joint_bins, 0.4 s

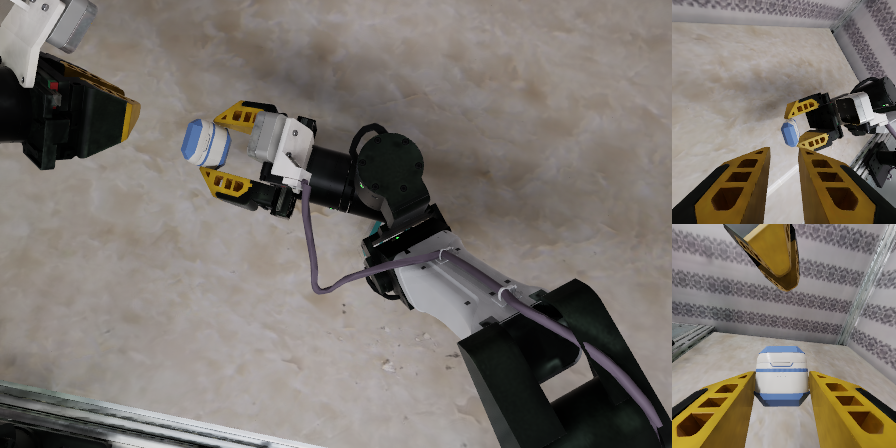R joints 39 128 68 63 -47 -7, 348 132 163, 7 100 3, 98 -8 16, 44. L joints 0 81 75 -51 38 10, 343 203 248, 44 -60 -67, -45 -79 41, 21. Camera 154 -24 769, 23 4 -97, 19 -98 0

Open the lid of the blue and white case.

128 129 128 129 128 128 0 110 129 135 122 99 59 61
